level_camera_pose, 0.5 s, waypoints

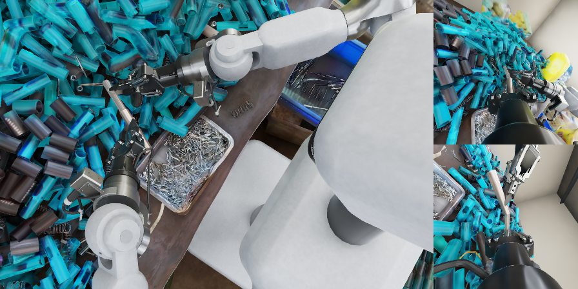R -244 907 310, -94 31 -14, -34 -93 17, 17. L -196 881 222, -7 59 80, 71 -54 46, 21. Camera 1095, 0 98 19, 100 0 0
R439727328406531486466407517017 L451720306493559580571446546021

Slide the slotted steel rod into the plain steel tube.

R439722327402519492482402493000 L451720306493559580571446546000
